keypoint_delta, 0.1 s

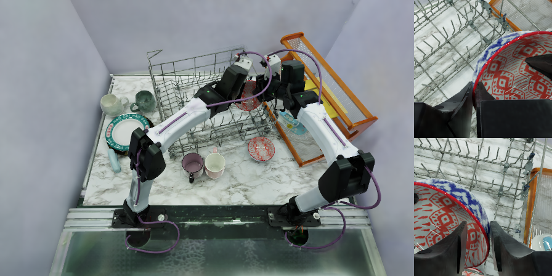R 205 677 599, -43 48 76, 86 -3 50, 28. L 117 674 591, 36 47 81, 91 2 -41, 6. Camera 948, 1 87 49, 100 -1 0

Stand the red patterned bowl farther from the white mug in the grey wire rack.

R514483466503519489515513498 L481513528481494513492486509
